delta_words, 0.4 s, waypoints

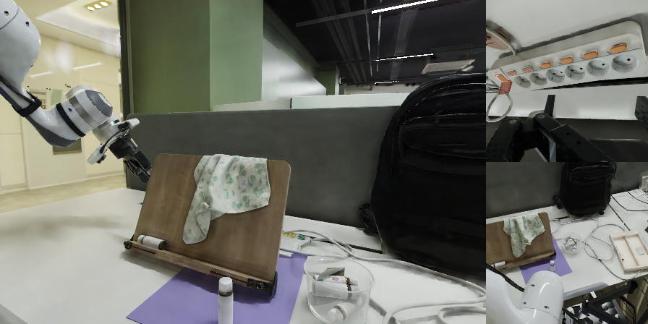R -311 168 838, 55 82 18, -60 24 76, 82. Camera 316, 0 12 99, 100 -1 0

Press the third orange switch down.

R right 1 up 2 near 3 tipright 1 open 7
